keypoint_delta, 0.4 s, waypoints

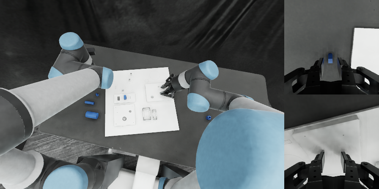R 117 716 316, -49 87 9, -18 0 -98, 30. L -265 704 383, 1 100 0, 99 -1 13, 26. Camera 758, 0 93 37, 100 0 0

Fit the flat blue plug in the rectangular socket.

R500500500501500504499500496 L501524500502501499493500497
